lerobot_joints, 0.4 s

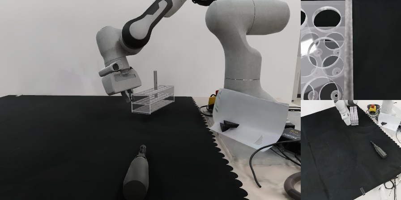R joints 96 -49 -116 -135 -50 119 -90, 389 -95 88, -36 15 -92, 41 91 -2, 5. Camera 255 797 272, 6 -98 -21, -100 -6 0
{"j1.pos": 95.7, "j2.pos": -49.0, "j3.pos": -116.0, "j4.pos": -135.2, "j5.pos": -50.0, "j6.pos": 119.1, "j7.pos": -90.4, "grip.pos": 6}

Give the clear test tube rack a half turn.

{"j1.pos": 98.0, "j2.pos": -50.9, "j3.pos": -118.1, "j4.pos": -135.2, "j5.pos": -53.5, "j6.pos": 120.3, "j7.pos": -92.4, "grip.pos": 0}
